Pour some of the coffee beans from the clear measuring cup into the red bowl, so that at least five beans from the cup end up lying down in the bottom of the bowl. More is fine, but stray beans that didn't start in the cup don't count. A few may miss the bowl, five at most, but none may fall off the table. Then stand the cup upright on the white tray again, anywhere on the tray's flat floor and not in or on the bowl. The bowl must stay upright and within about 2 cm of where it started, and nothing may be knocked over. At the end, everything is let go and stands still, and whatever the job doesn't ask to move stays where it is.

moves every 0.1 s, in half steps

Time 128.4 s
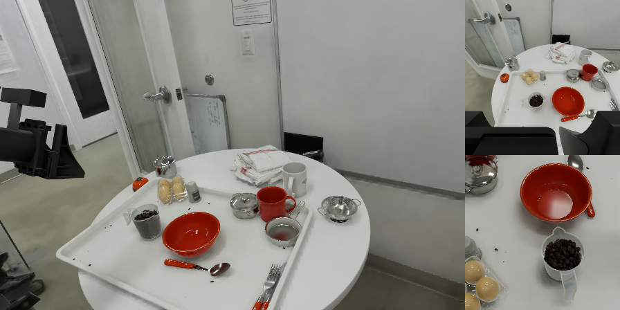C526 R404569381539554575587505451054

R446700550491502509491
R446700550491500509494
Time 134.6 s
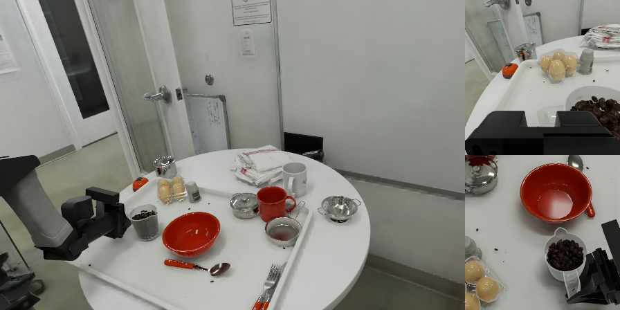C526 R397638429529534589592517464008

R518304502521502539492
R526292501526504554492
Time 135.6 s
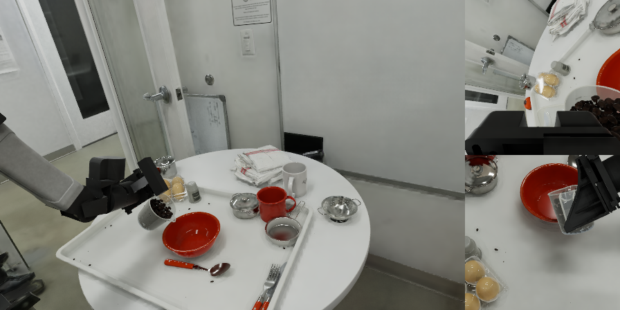C526 R417606421517543589535582454008

R562396508541514574492
R560418501539512575492
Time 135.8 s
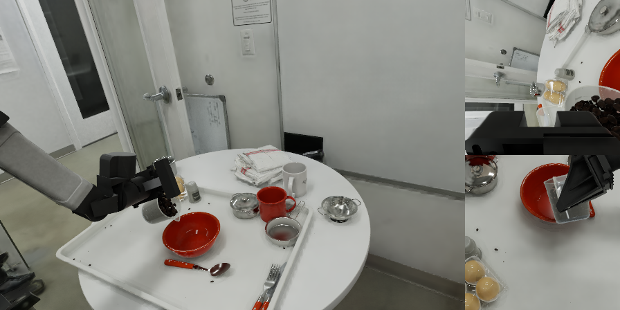C526 R424599421516537592517590461008

R555444497535508577492
R551470492530504580492
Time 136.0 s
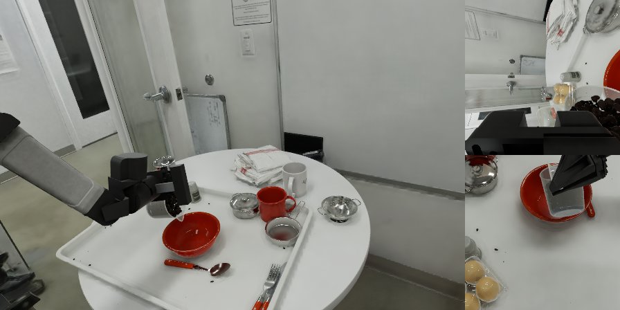C526 R430596420514532594499595468008

R542482489527500574492
R533478490526496564492
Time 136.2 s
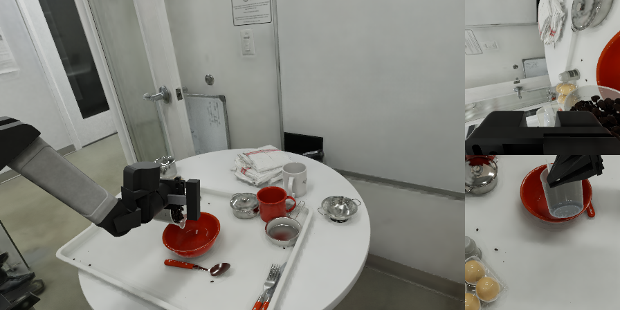C526 R435598418512529595480595474008

R527472493526494554492
R525470495524492547492
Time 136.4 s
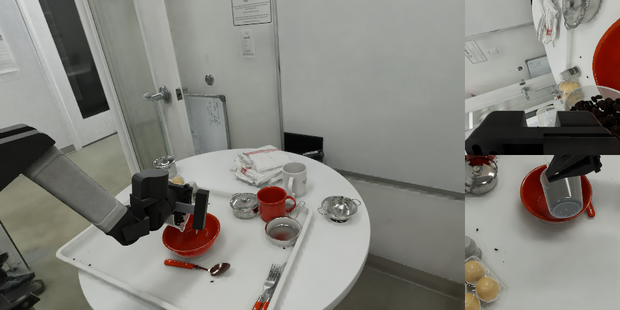C526 R438597417509525597468593479008

R525472493523492545492
R528478489521492545492
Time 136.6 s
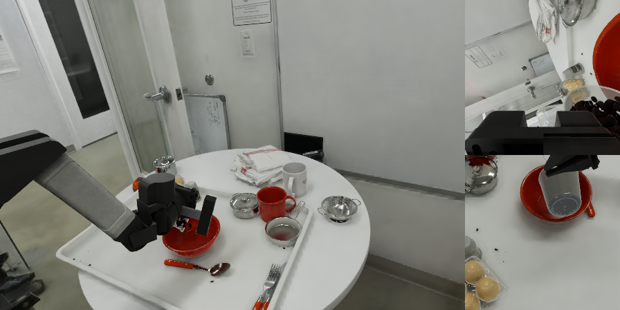C526 R441597417506520598459590484008

R529482489519494543492
R528486489517494540492
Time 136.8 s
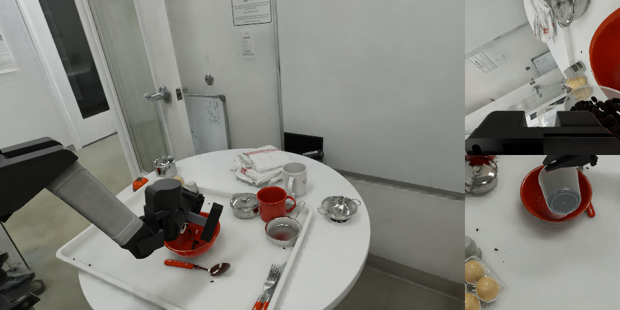C526 R444597415504517599450586488008

R515482496513494528492
R504478500508494517492
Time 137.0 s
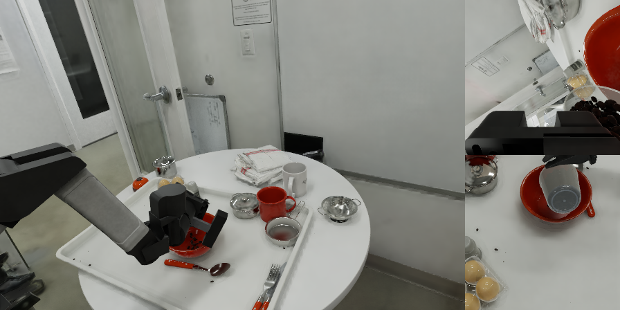C526 R446598414503515599444582489008

R498474504507494507492
R497472506508494503492
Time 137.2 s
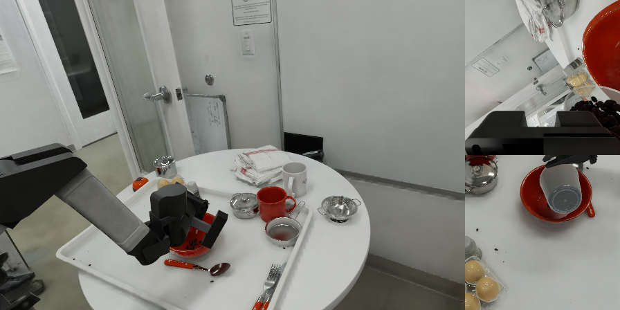C526 R446598414502515599442581489008

R497476506506496501492
R498478504506496501492
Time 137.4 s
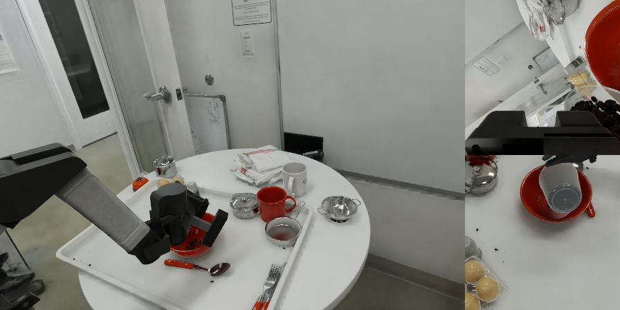C526 R446597414501514599442581490008

R498484504
R498486504
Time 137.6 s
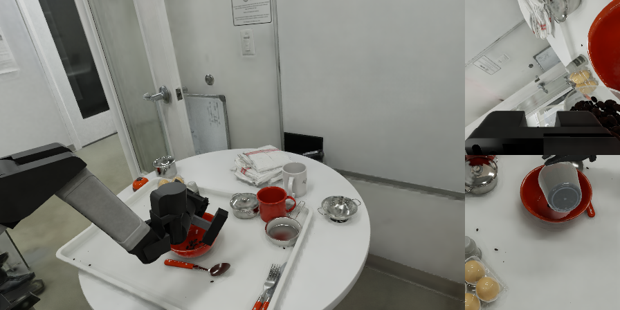C526 R446596415501513599442581490008

R500492502
R500496502
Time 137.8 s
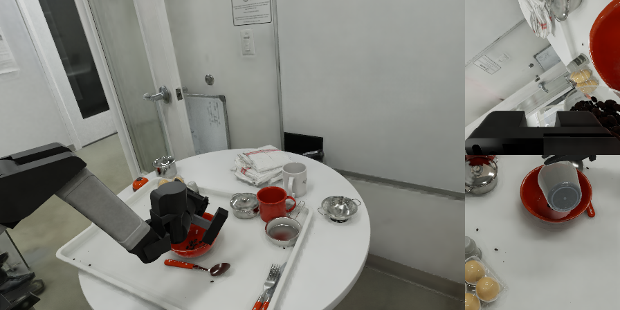C526 R446595415500512599442581490008

R500496502
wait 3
R485494506495500487492
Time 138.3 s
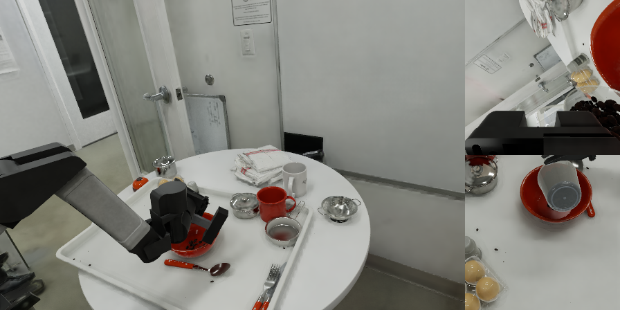C526 R446595415500512599442581490008

R470490512491500475492
R449482520482502451492
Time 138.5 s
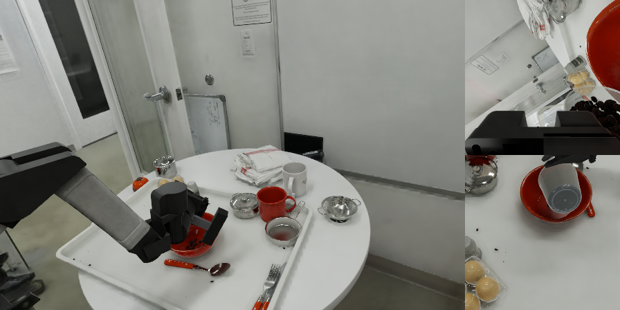C526 R445598415501517599444582487008

R426466529476502431492
R413448536477498411492
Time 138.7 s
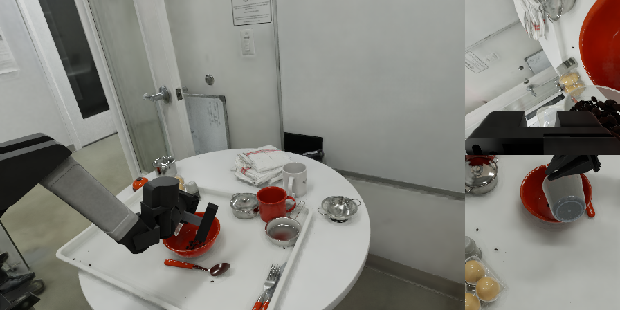C526 R437598418501524597455587479008

R415446534478496397492
R420466525477494392492
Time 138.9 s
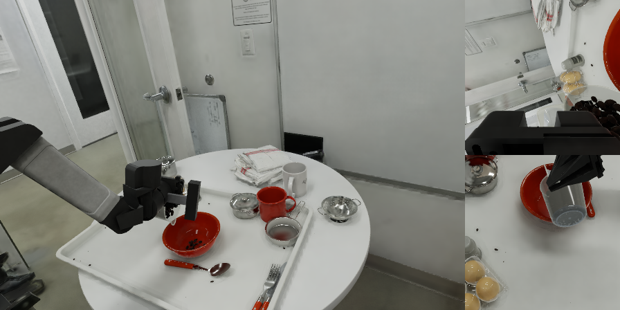C526 R429593421504528596478594474008

R423492517473492394492
R424518511473490394492
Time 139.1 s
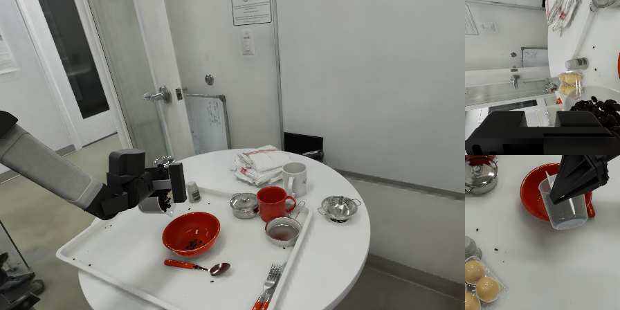C526 R421594424507532594502595467008

R423528507475486394492
R425538503477486394492
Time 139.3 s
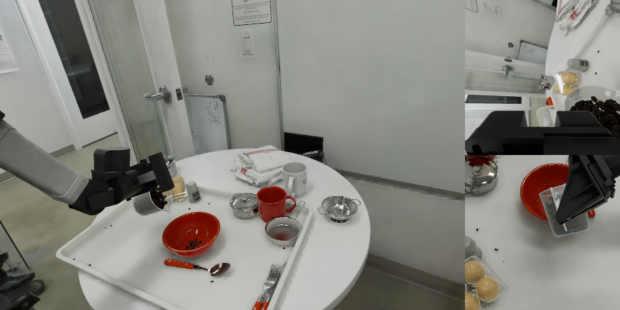C526 R414598425510536593526589463008

R429544501479484393492
R441556505481486391492
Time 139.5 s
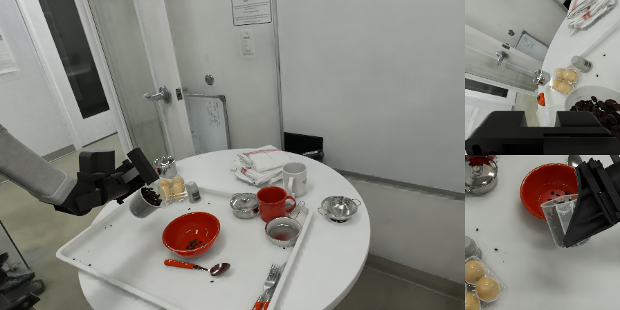C526 R406602427512536592549579463008

R449566506483486391492
R465602508483492393492
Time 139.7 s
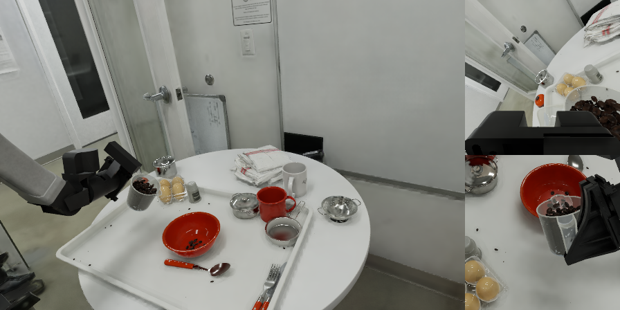C526 R400602431516529594570564469008

R474654501476496396492
R487692490470504412492
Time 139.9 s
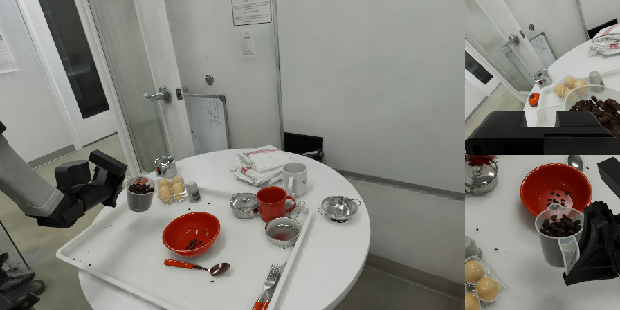C526 R396614432520527594584545470008

R501682494473506424492
R516624498485508444492
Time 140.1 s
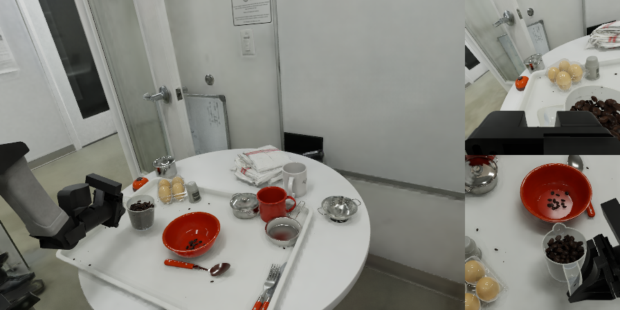C526 R395631431523530592590530468008

R524576503493508461492
R524540505497506475492
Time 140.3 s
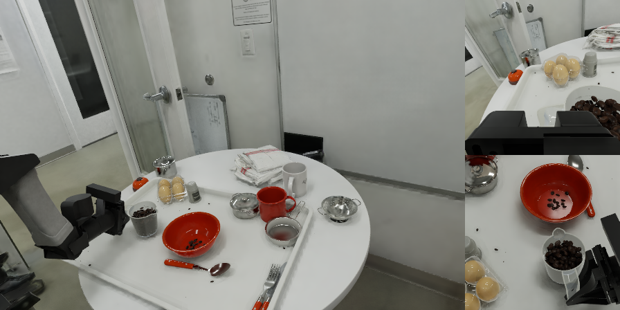C526 R396637431526529592591523467008

R516528502498506482492
R510522497497504488492
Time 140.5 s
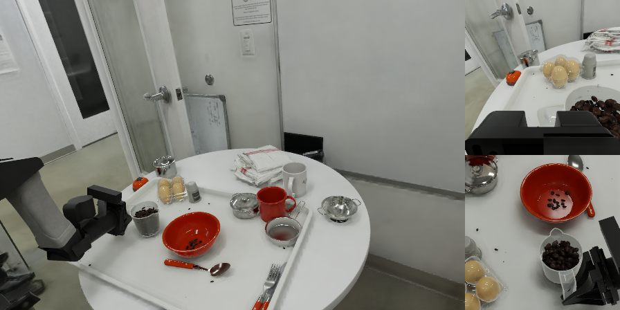C526 R397638432528527592592521466008

R507518493495504489492
R505516493493502491492
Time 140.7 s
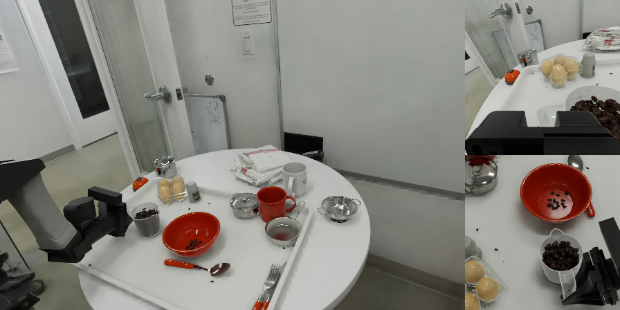C526 R397639432528527592592521466008

R505510493495502491492
R505510493495502491492
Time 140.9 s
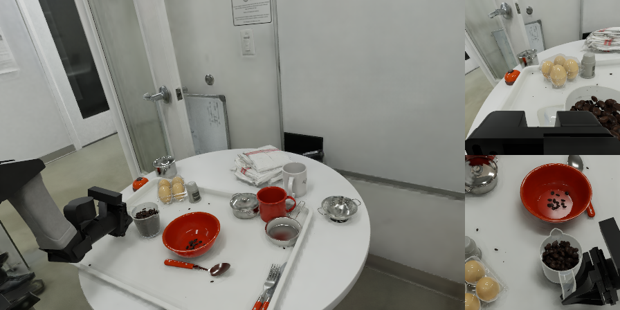C526 R397639432528527592592520466008

R503510492495502491492
R503510492495502491492
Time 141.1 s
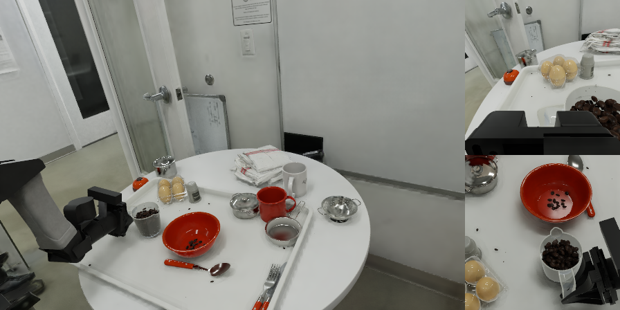C526 R398639432529527592592518465008

R501510494497500496492
R498510496
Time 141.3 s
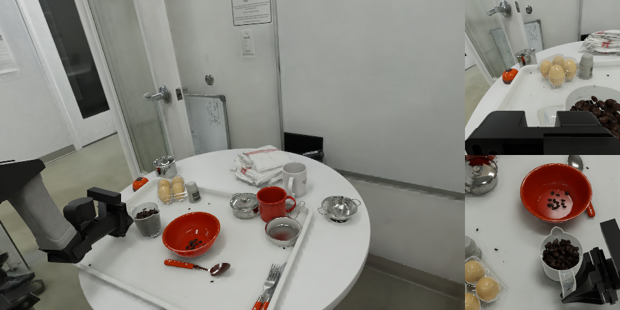C526 R398639432530527591592517465008

R498506496
hold
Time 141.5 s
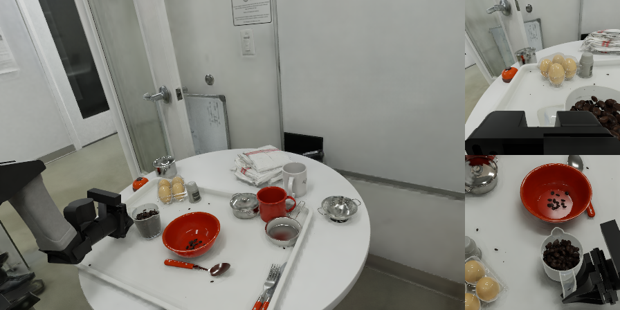C526 R398640431530528591592516465008

hold
hold
R500490504502500500524
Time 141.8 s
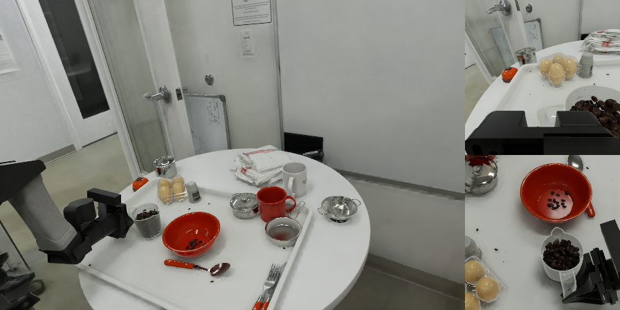C526 R398640431530528591592516465009

R501478508504500498524
R500460500506500499521
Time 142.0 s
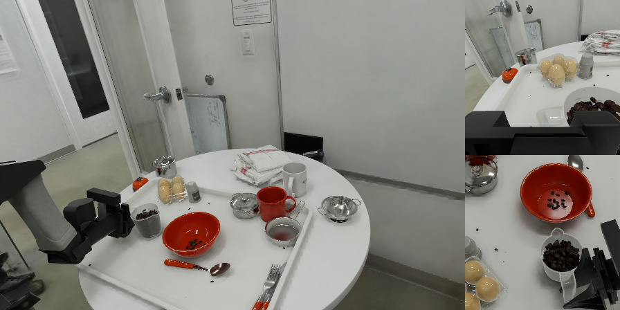C526 R398639432530527592592516465032

R495446489506500499500
R486432462498498500500
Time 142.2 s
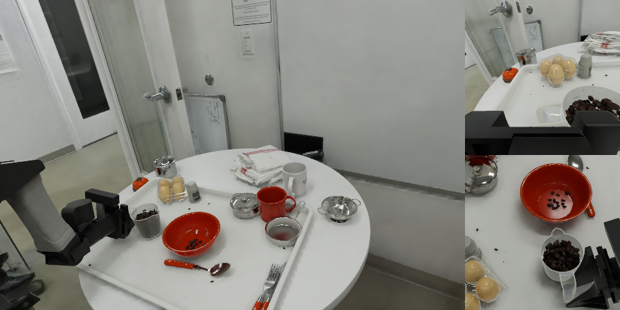C526 R398639429530528591592515465032

R480416445492498497500
R479400441480496496540
